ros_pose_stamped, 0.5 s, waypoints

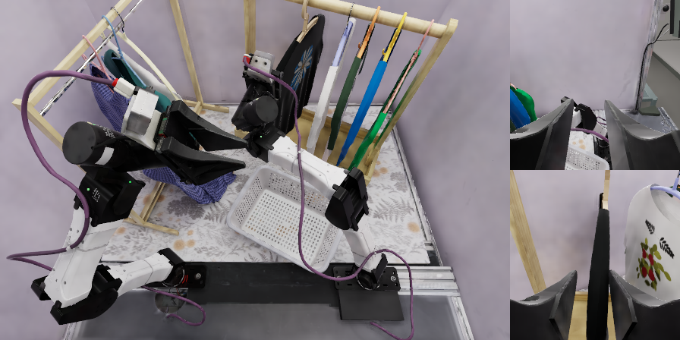R 442 -5 453, 89 -40 21, -41 -91 1, 35. L 71 67 610, -5 -95 31, -100 5 -1, 35. Camera -177 31 961, 52 2 -85, 2 -100 -1
right_pose: {position: {x: 0.4422, y: -0.0050, z: 0.4533}, orientation: {x: 0.614, y: -0.128, z: 0.761, w: 0.164}}
right_gripper: {position: 0.0354}
left_pose: {position: {x: 0.0709, y: 0.0668, z: 0.6098}, orientation: {x: 0.401, y: -0.428, z: 0.561, w: 0.584}}
left_gripper: {position: 0.0347}

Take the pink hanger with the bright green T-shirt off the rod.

right_pose: {position: {x: 0.3912, y: -0.0707, z: 0.5133}, orientation: {x: 0.623, y: -0.116, z: 0.757, w: 0.160}}
right_gripper: {position: 0.0360}
left_pose: {position: {x: 0.0701, y: 0.0670, z: 0.6103}, orientation: {x: 0.401, y: -0.427, z: 0.561, w: 0.585}}
left_gripper: {position: 0.0343}
